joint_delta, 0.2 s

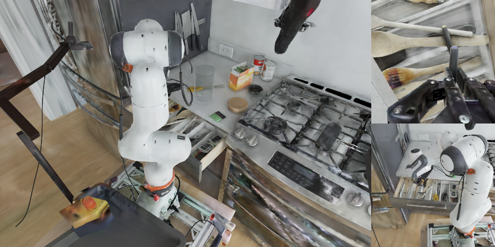R joints 30 6 8 -135 1 143 -24, 400 315 7, 0 2 -100, -87 49 1, 12. Camera -374 -389 845, 60 41 -69, 56 -83 0

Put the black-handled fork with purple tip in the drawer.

R500528517439464578356488
